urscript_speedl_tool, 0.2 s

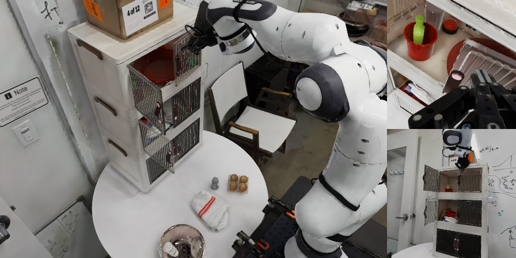R -37 605 1010, -76 58 29, 19 -23 95, 1. Camera 1357, 0 72 69, 100 0 0

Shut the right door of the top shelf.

speedl(in_tool([0.015, 0.014, 0.026, -0.03, -0.04, 0.01]), a=5)
rq_move(252)
